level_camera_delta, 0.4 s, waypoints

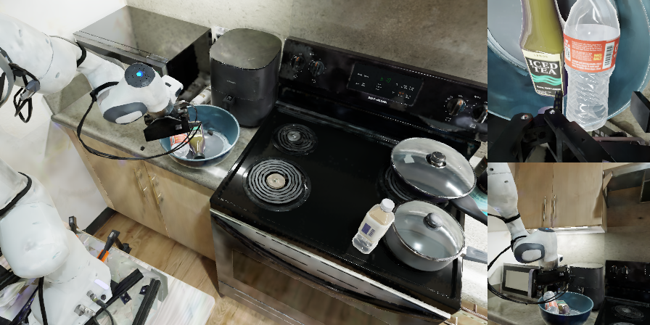R -236 744 825, 4 89 45, -97 14 -19, 68. Camera 853, 1 75 66, 100 -1 0

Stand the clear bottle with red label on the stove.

R502561538504498502501
